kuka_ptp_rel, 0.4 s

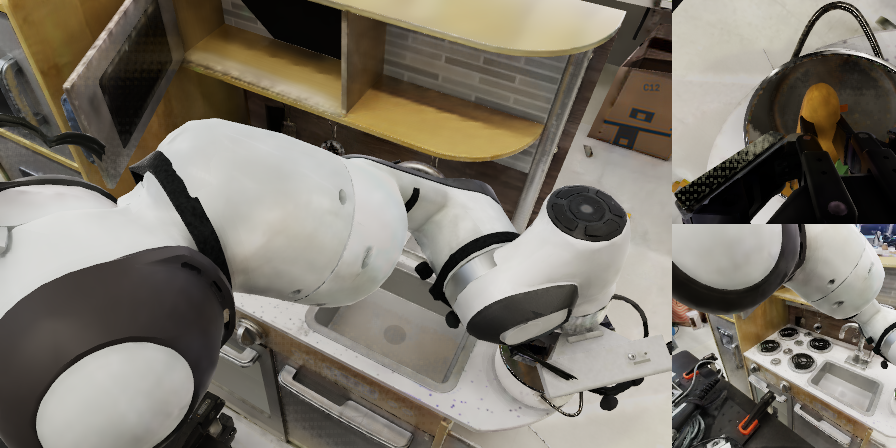R joints -21 81 -19 -52 26 144 -82, 690 -423 124, 18 -14 -97, -64 74 -23, 19. Camera 220 -361 832, 56 34 -76, 52 -85 0

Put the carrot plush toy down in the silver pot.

PTP_REL {A1 -0.12, A2 -0.10, A3 0.25, A4 -0.14, A5 -0.32, A6 0.19, A7 0.12}
GRIP(0.0)
